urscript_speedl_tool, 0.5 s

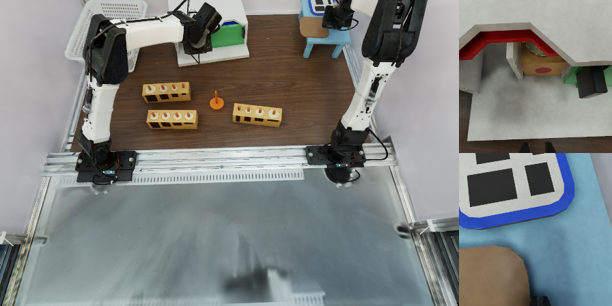R 406 636 830, 11 82 57, 99 -1 -17, 0. L -129 649 730, -13 74 66, 99 2 17, 10. Camera 746, 0 92 39, 100 0 0

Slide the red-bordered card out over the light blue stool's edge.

speedl(in_tool([0.000, 0.001, 0.000, -0.01, 0.02, 0.00]), a=5) # right
rq_move(255) # right
speedl(in_tool([0.000, 0.000, 0.000, 0.00, 0.00, 0.00]), a=5) # left
rq_move(230) # left
